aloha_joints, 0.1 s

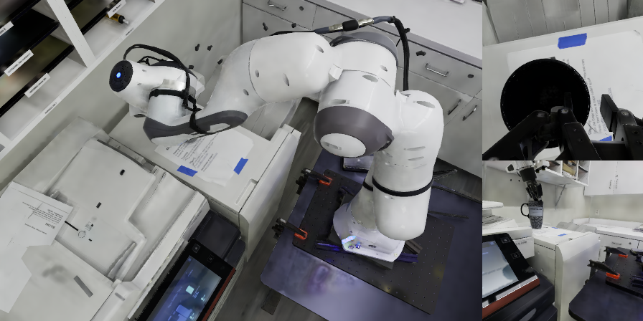R joints 16 19 -10 -106 -19 113 -57, 581 -11 151, -15 -37 -92, -95 32 2, 36. Camera 199 413 1020, 19 -38 -90, -89 -45 0
[0.276, 0.324, -0.171, -1.853, -0.339, 1.968, -0.997, 0.40]

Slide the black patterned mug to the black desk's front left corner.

[0.267, 0.307, -0.173, -1.893, -0.339, 2.020, -1.003, 0.41]
